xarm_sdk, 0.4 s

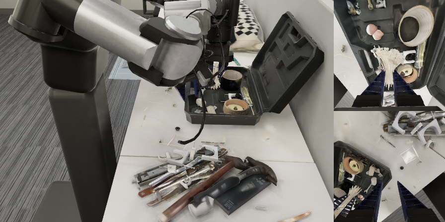R 296 21 113, 10 3 -99, -84 -54 -10, 44. L 386 202 83, 0 0 -100, 99 -10 0, 22. Camera 290 -860 670, -7 82 -57, 100 7 -1
right.set_servo_cartesian([295.9, 21.3, 113.3, -174.0, -1.7, -57.4])
right.set_gripper_position(360)
left.set_servo_cartesian([386.1, 201.6, 82.5, 179.7, 0.2, 84.0])
left.set_gripper_position(179)

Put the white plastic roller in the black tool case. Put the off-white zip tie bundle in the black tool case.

right.set_servo_cartesian([246.3, -79.5, 109.0, -177.6, -5.8, -51.7])
right.set_gripper_position(364)
left.set_servo_cartesian([387.4, 198.3, 37.2, 179.8, 0.3, 83.8])
left.set_gripper_position(0)
